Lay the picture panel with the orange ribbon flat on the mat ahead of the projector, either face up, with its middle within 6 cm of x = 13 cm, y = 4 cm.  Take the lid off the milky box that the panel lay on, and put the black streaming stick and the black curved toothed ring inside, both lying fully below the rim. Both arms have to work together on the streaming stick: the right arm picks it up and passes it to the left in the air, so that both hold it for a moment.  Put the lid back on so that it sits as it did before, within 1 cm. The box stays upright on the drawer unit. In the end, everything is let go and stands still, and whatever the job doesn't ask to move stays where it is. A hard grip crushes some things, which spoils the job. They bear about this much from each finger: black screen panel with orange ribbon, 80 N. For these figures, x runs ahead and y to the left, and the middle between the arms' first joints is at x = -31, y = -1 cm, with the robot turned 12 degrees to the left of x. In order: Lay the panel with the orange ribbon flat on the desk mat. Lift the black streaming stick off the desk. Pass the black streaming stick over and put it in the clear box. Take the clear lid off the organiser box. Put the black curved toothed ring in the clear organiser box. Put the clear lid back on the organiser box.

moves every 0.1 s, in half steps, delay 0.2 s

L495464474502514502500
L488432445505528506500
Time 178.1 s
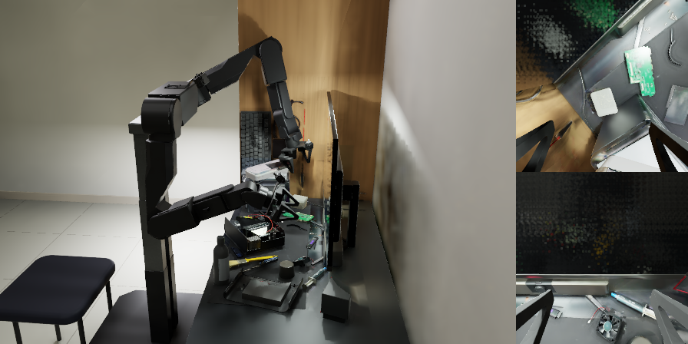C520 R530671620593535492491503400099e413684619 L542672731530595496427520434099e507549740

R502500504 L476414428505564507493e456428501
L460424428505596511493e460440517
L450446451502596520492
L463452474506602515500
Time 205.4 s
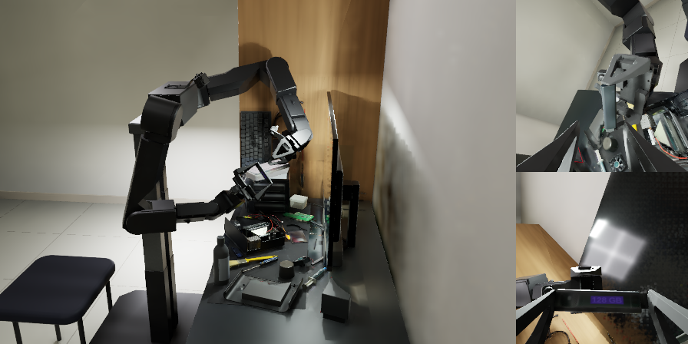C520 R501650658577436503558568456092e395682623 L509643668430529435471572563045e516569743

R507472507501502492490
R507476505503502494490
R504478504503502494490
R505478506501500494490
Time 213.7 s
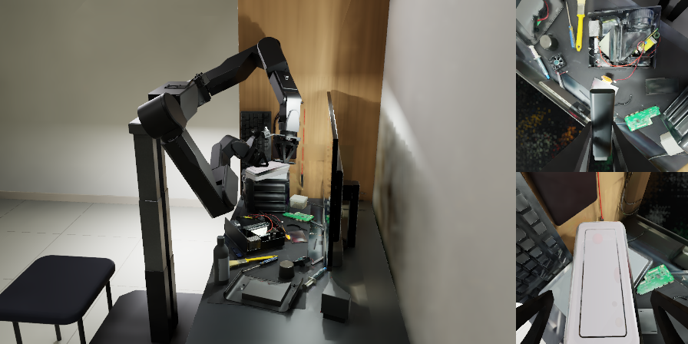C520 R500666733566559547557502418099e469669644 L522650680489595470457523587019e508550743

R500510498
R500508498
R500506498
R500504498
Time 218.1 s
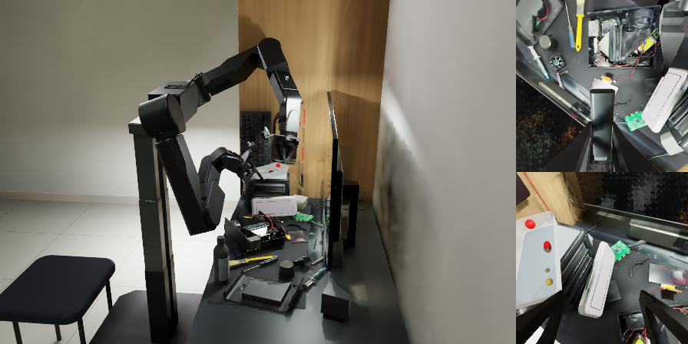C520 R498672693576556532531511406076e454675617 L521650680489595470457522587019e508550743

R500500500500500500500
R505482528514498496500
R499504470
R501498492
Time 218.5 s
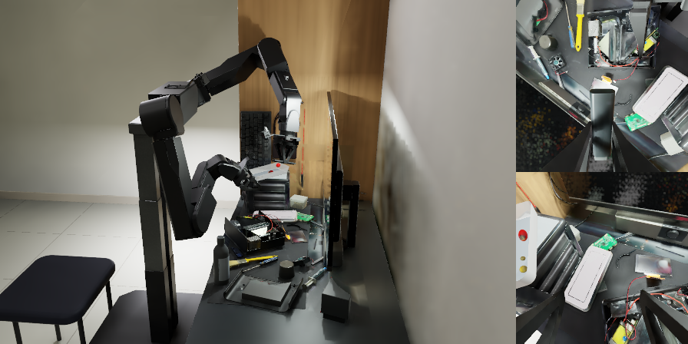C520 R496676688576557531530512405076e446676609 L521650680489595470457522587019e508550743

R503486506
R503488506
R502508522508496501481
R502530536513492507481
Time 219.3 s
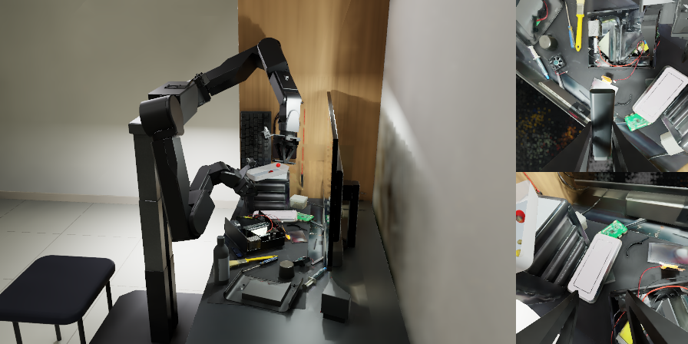C520 R494687696566562543537523410037e444677609 L521650680489595470457522587019e508550743

R493598547478512533492e506520588
R496596537466520534500e516516605
R510576533464526522500
R529556523463530508500
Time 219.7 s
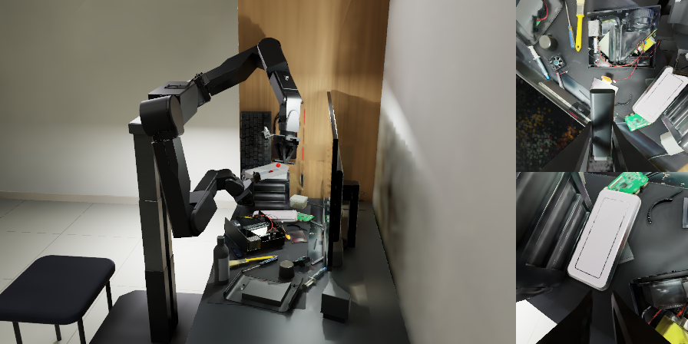C520 R491706703550582529524519405019e445679622 L521650680489595470457522587019e508550743

R529540521474518505500
R531526521486508498500
R521522510492504499500
R513522511
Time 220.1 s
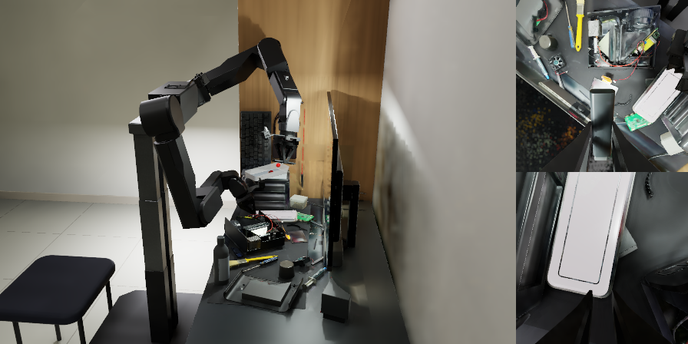C520 R495715707549587506509502400019e449680637 L521650680489595470457522587019e508550743

R512510513
R509504511
R509500507
R509500505
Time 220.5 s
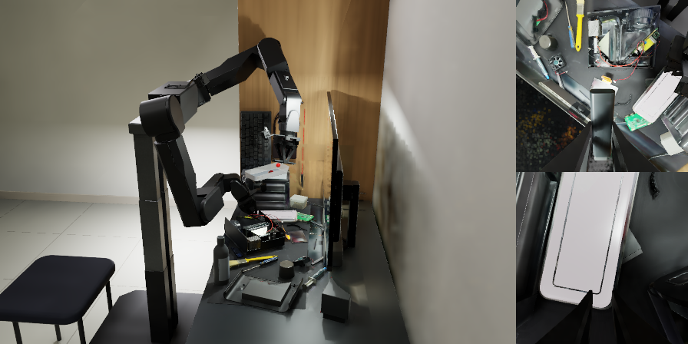C520 R496718708549587505509500400019e449680639 L521650680489595470457522587019e508550743

R509498507
R509498505
R507496507
R507496507
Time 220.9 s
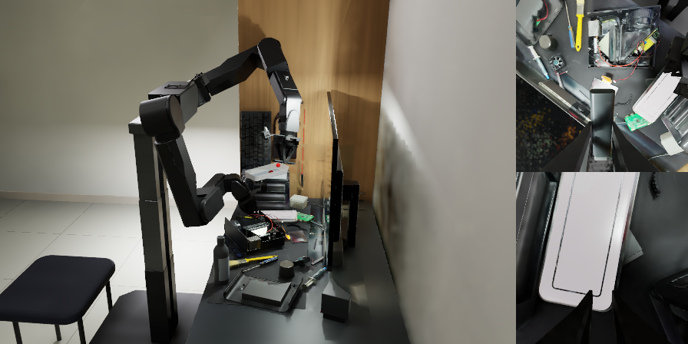C520 R496718708549587504509500400019e449680640 L521650680489595470457522587019e508550743

R505498506
hold
hold
hold
hold
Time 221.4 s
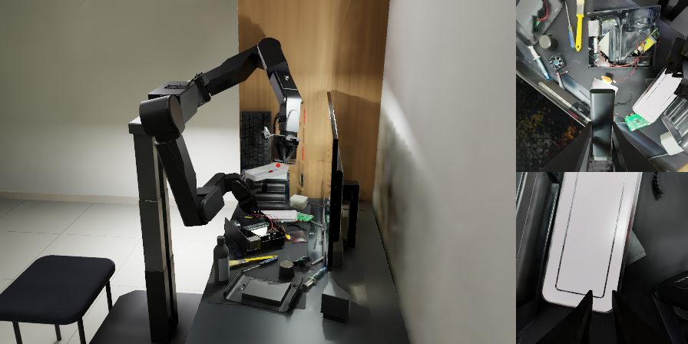C520 R496718709549587505509500400019e449680640 L521650680489595470457522587019e508550743

hold
R500500502
R500506504
R496508500500498500500
R491506495
R482508486500494500500
R472510481500488500500
R458514470498486500500
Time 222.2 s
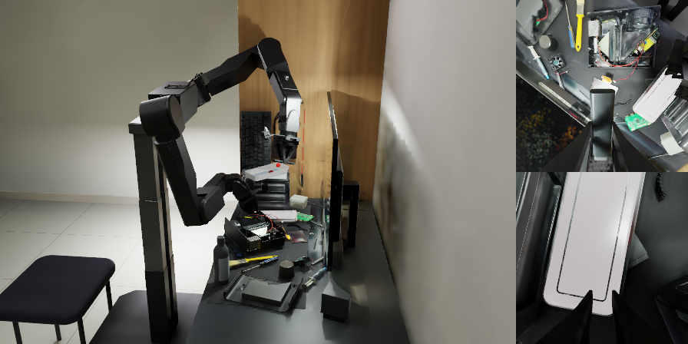C520 R497718710550586506511501401019e449680639 L521650680489595470457522587019e508550743

R452516465498484500500
R461512478498488502500
R463512478498490502500
R464512480498490502500
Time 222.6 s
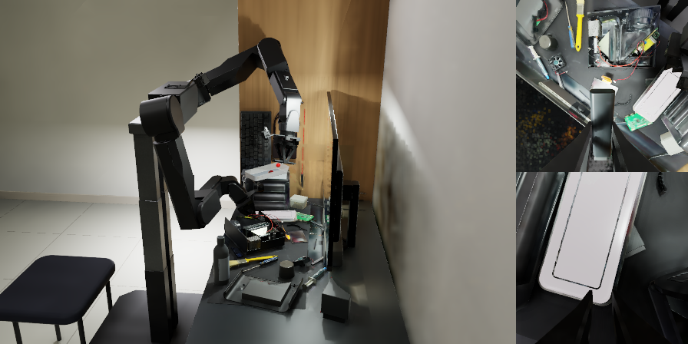C520 R492719706550586511519501402019e446681633 L521650680489595470457522587019e508550743

R459516474498490502500
R470512481498492502500
R474508487500492502500
R476508487500492502500
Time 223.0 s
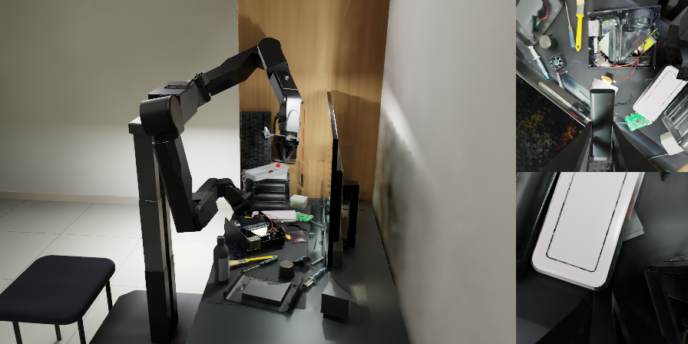C520 R488720704549586512523500403019e445681630 L521650680489595470457522587019e508550743

R472514481498494500500
R470516481498494502500
R470514485498492502500
R476510485498494502500
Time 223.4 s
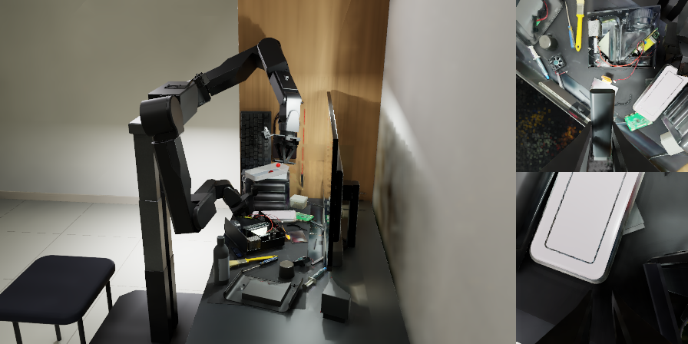C520 R486721703549586514527501404019e444681627 L521650680489595470457522587019e508550743

R478510484
R480510486
R480512486
R480514486
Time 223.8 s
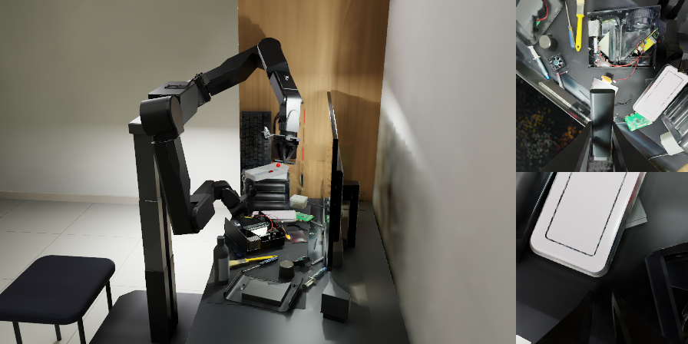C520 R485721703549586515528501404019e443681626 L521650680489595470457522587019e508550743

R500500500500500500500
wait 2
R494502499
R494502501
R496502498
R496502498
hold
R500490498
R500482500
R515468510502502496512
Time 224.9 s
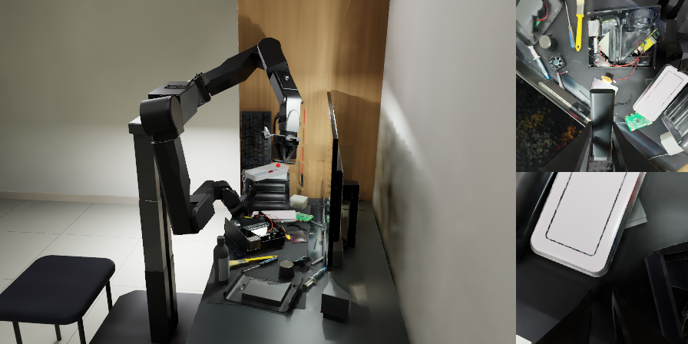C520 R485721703548586515528501404019e443681626 L521650680489595470457522587019e508550743

R538454520503504492512
R560456535505504489514
R569466542505506489509
R564492531501508492510
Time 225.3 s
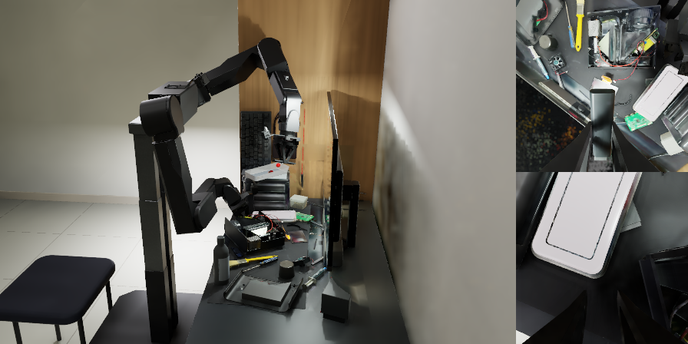C520 R490715706550585515526501404036e447680630 L521650680489595470457522587019e508550743

R559506522499508494506
R542516511498506496500
R533518510
R521514506
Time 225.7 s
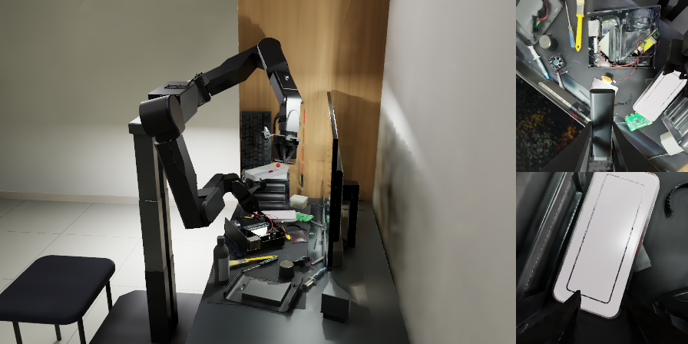C520 R498716711553584513523501403043e451679636 L521650680489595470457522587019e508550743

R514510500
R508504501
R506504499
R506504499
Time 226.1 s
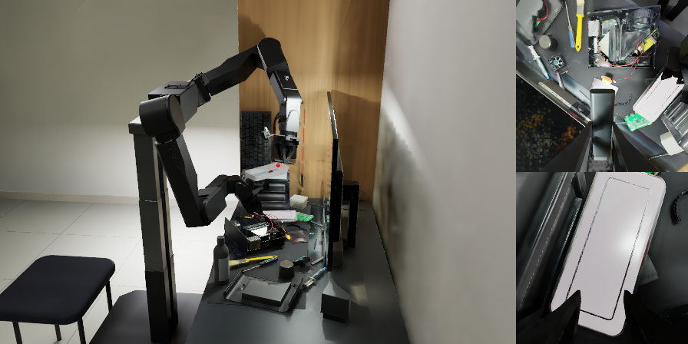C520 R500718712554583513523501403043e451679637 L521650680489595470457522587019e508550743

R506504499
R504504498
R504504498
R502504498
R502504496
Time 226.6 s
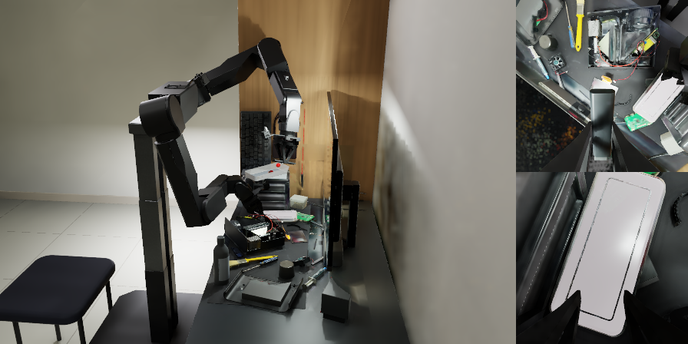C520 R501718712554583513523501403043e451679638 L521650680489595470457522587019e508550743

R502504496
R502504496
R500504498
R496506498
R494506499
R494504497
R489504493500496500500
R481504492500492500500
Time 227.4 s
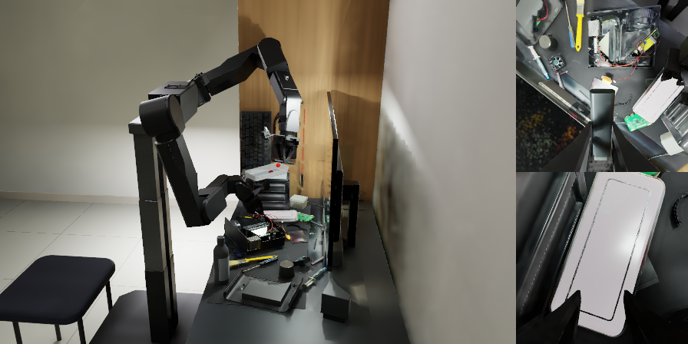C520 R501718712555583513523501403043e451679637 L521650680489595470457522587019e508550743

R475504489500492500500
R472508483500492500500
R473510489500492502500
R471510489498494502500
R469510489498492502500
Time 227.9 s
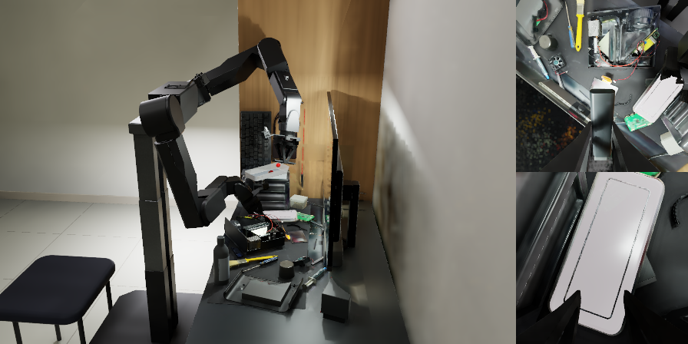C520 R500718711555582516526501404043e450679635 L521650680489595470457522587019e508550743

R467512490498492502500
R468512487500492502500
R468512487498492502500
R470512487498496504500
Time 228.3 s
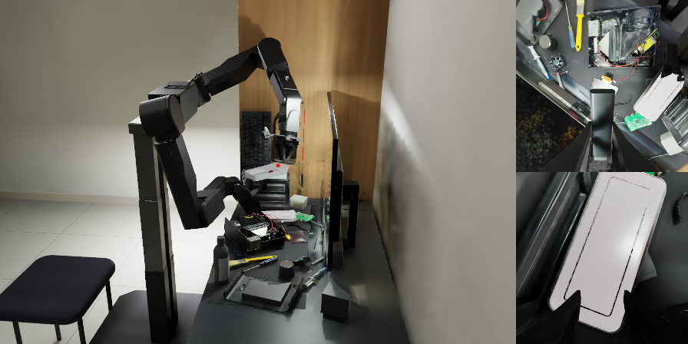C520 R498718710555582518530501405043e450679633 L521650680489595470457522587019e508550743

R475512491
R475514493
R475514493
R475514493
R477514491
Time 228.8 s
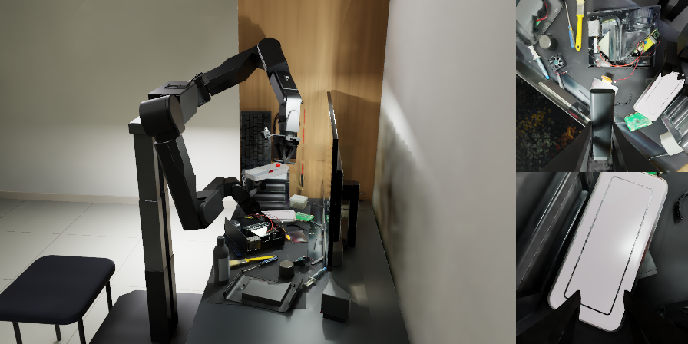C520 R498718710555582518530501405043e449679633 L521650680489595470457522587019e508550743

R477516491
R477516491
R479516490
R479516492
R479516492
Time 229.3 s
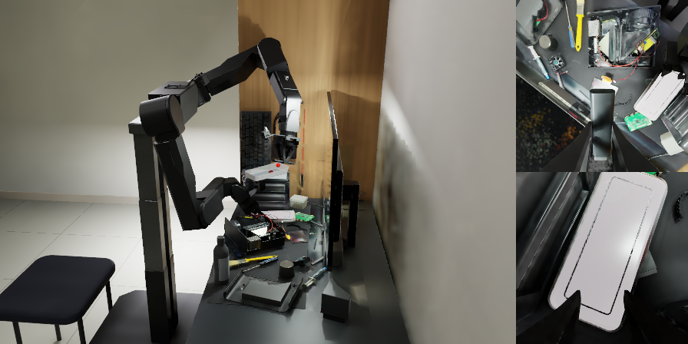C520 R497718710555581518530501405043e449680632 L521650680489595470457522587019e508550743

R479516490e501500490
R481502490
R483488488496496504500e500498486
R495472489504494498500e493500477
R501458494515496492500
R504426500532490484500
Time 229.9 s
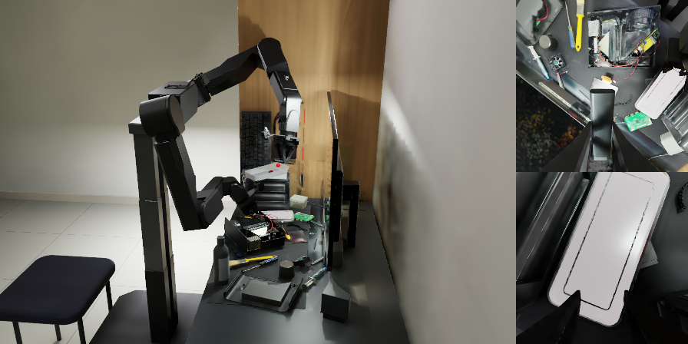C520 R494718709552584518532501405043e449679630 L521650680489595470457522587019e508550743

R506404499546482479500
R540418483530476477500
R576444475509474475500
R615474483492480479500
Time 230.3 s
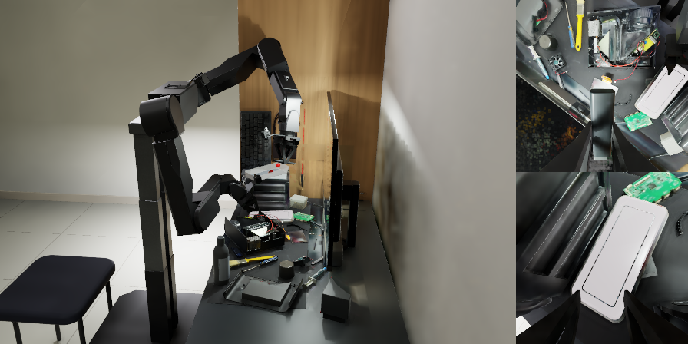C520 R494707710555572543546517413043e449678621 L521650680489595470457522587019e508550743

R633498483480490486500
R628526494475498497500e576466530
R622528508478500500500e570472550
R614520527486504504506
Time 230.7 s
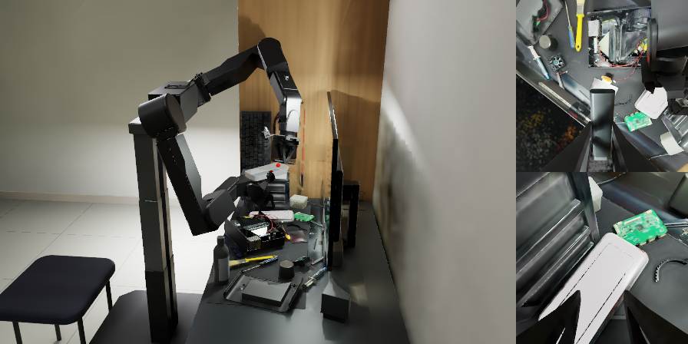C520 R516708706555573541556504418043e461671617 L521650680489595470457522587019e508550743

R613518521489506505506
R596518515491506507500
R580516513493508507500
R554504514498506502500
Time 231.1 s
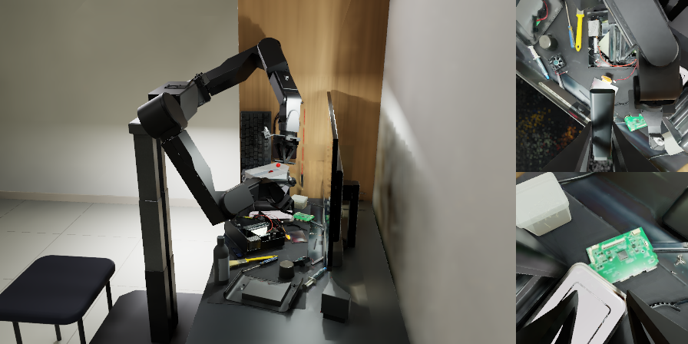C520 R534715709551579534555500416049e472666626 L521650680489595470457522587019e508550743

R536500512
R519500504
R510500503
R506498501
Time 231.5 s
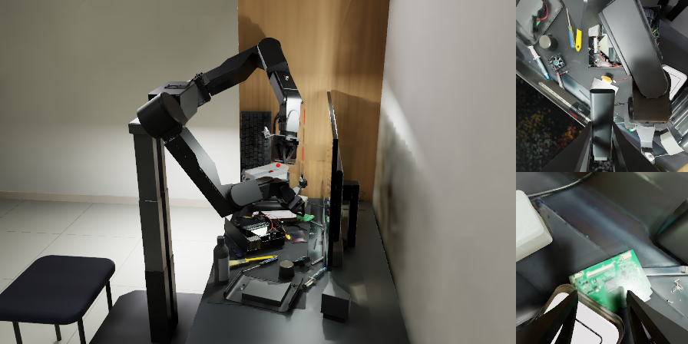C520 R541716711551580532553501415049e476663632 L521650680489595470457522587019e508550743

R506498501
R506498501
R506498501
R506498501
R506496501
R512490501
R516484502
R523490503
R527492505
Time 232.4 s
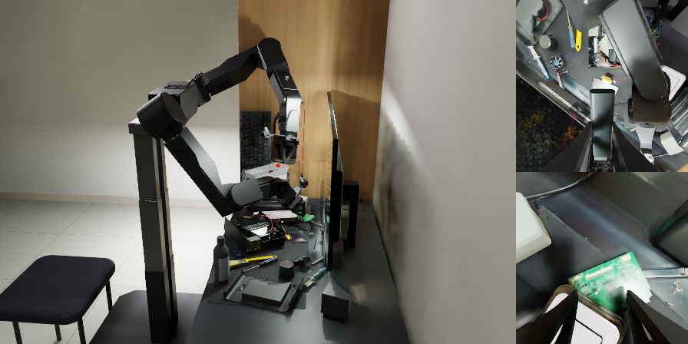C520 R542716711550580532553501415049e477663633 L521650680489595470457522587019e508550743

R523498503
R514504502
R508504503
R506502501
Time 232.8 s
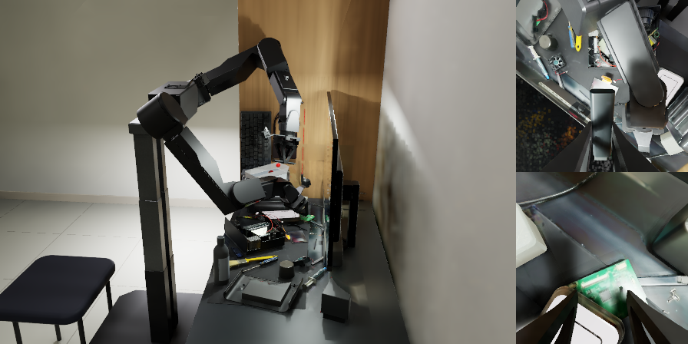C520 R545716712551580533553501415049e478662634 L521650680489595470457522587019e508550743

R506500501
R506500499
R506500499
R506500499
R506498499
R506500499
R502498500
R498498500
R488498499
R478498502
R464500506
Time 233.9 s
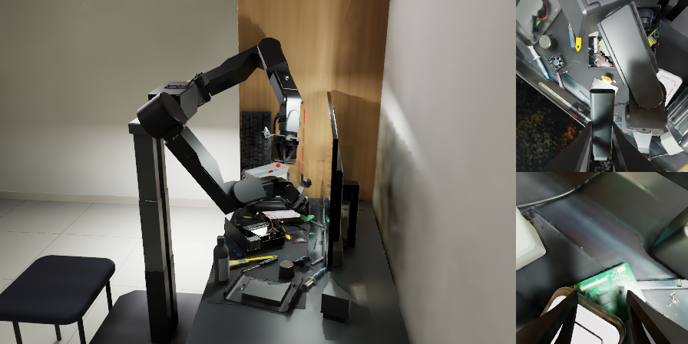C520 R545716712551580532552501415049e478662634 L521650680489595470457522587019e508550743

R456500503
R454500501
R452500501
R450500502
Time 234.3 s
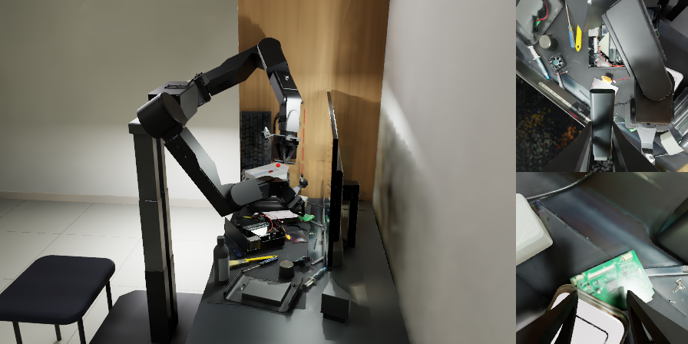C520 R539716712551580532551501414049e475664633 L521650680489595470457522587019e508550743

R450500502
R452500503
R452500503
R460500503
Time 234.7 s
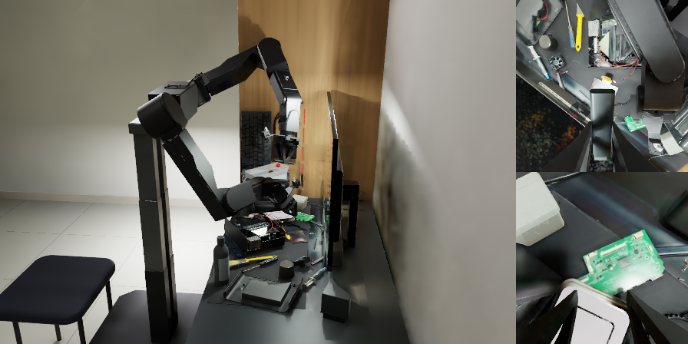C520 R532716712551580531551501414049e471667630 L521650680489595470457522587019e508550743

R466500502
R476500501
R480500500
R486500500e503498494
